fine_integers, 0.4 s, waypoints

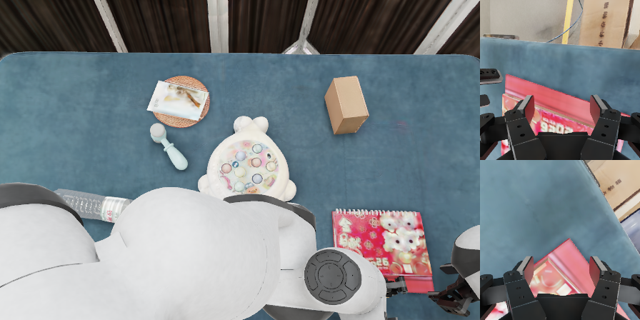R 274 -441 46, 0 17 -98, -80 59 10, 60. L 250 -292 58, -2 -50 -87, -15 86 -49, 60. Camera 228 -3 815, 37 0 -93, 4 -100 2
27373,-44072,4606,-13681,27271,2353,5967,25007,-29229,5820,2074,-29694,7908,6012

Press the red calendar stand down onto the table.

27645,-44133,4527,-13613,27303,2369,5990,24984,-29040,5970,2101,-29751,7846,6030
